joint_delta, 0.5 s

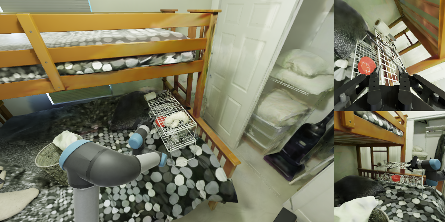R joints -173 -67 114 -215 -83 -59, 668 250 407, 95 24 -20, 30 -48 82, 35. Camera 29 -232 1075, 70 40 -60, 49 -87 0

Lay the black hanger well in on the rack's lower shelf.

R615664326452368181499
